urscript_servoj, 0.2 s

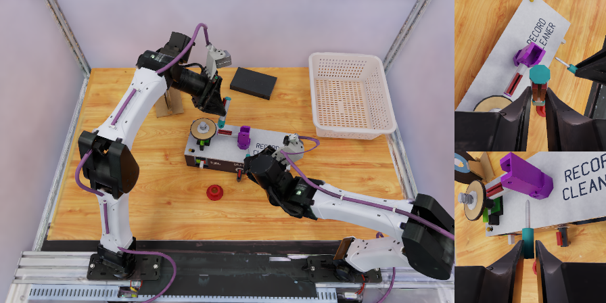R joints 58 73 41 -2 40 71, 267 -44 164, 88 18 -44, -18 -73 -66, 12. L joints -21 115 117 -62 50 25, 377 36 254, 4 -83 -56, -87 -30 39, 15. Camera -171 17 974, 50 1 -87, 1 -100 0
servoj([1.0093, 1.2818, 0.7112, -0.0345, 0.7049, 1.2399]) # right
rq_move(218) # right
servoj([-0.3589, 2.0092, 2.0492, -1.0806, 0.8693, 0.4380]) # left
rq_move(209) # left

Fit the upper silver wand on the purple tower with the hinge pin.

servoj([1.0158, 1.2917, 0.6881, 0.0874, 0.6419, 1.1956]) # right
rq_move(255) # right
servoj([-0.4453, 2.0411, 2.0409, -0.9597, 1.0235, 0.8492]) # left
rq_move(255) # left
